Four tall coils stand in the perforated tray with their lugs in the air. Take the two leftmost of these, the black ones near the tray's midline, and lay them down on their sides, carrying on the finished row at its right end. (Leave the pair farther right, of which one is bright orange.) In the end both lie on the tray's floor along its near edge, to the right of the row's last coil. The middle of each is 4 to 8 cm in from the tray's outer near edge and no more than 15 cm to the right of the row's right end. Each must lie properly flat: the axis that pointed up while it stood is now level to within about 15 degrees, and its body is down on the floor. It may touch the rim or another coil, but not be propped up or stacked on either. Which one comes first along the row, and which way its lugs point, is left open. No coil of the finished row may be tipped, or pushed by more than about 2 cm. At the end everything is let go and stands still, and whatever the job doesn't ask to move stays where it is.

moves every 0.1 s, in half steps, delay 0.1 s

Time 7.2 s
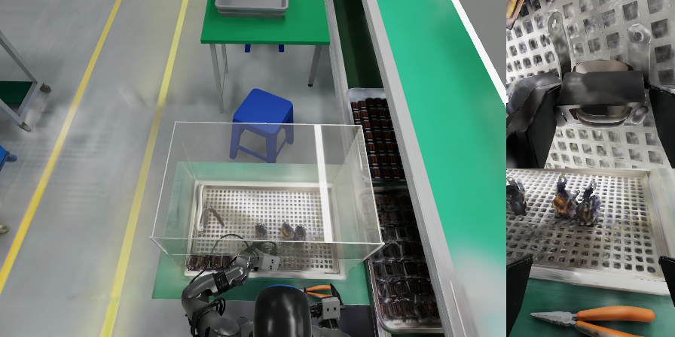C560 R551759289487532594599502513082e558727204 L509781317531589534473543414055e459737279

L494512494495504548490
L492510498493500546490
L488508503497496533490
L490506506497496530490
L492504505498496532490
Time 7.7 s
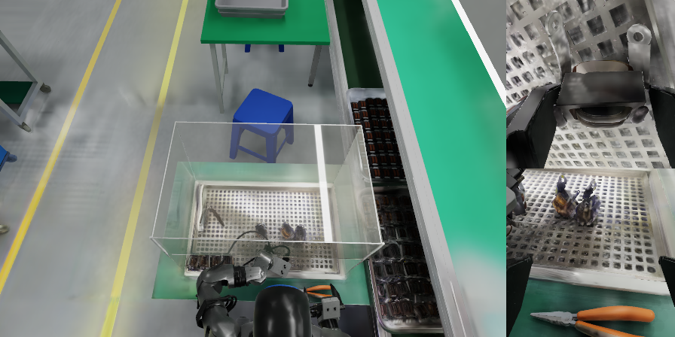C560 R551759289487532594599502513082e558727204 L510783314506596527454526415055e470734288

L496500509500496531490
L490506511502494518490
L488510515503492508490
L491504515506492501490
L493500516506494501519
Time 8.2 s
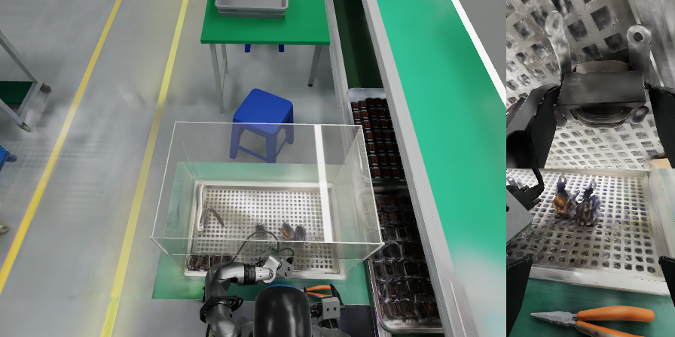C560 R551759289487532594599502513082e558727204 L510785313492597524449517415055e476732291

L497496514504494500519
L497496514504494500514
L497496514504494500500
L497494514504494500500
L497494511504496500500
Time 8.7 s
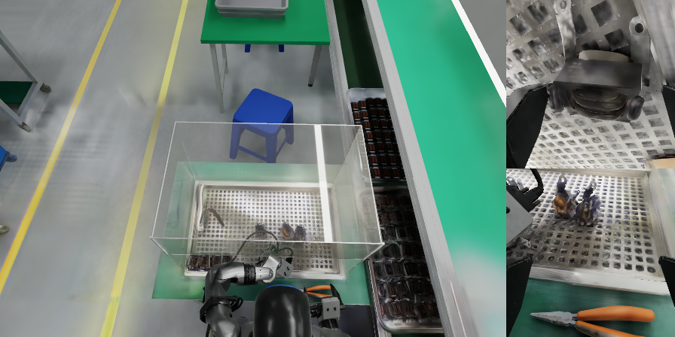C560 R551759289487532594599502513082e558727204 L510785313491596525450517415072e476733291

L500496507
L500498504
hold
hold
hold
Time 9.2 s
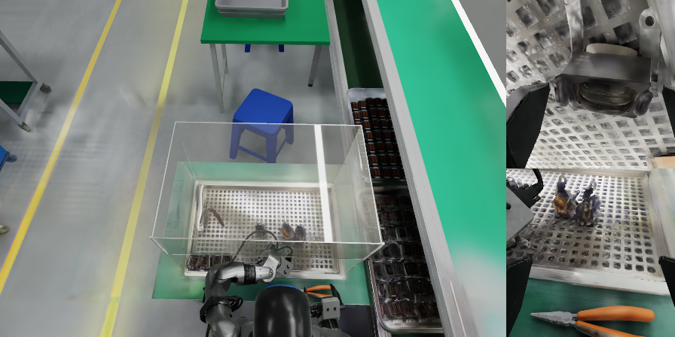C560 R551759289487532594599502513082e558727204 L509785314491596526452519415072e474733290

hold
L490496506498500485500
L479494511496500467500
L476494508493502455500
L485490507496504451500
L494486509497502450500
L493486511497500450500
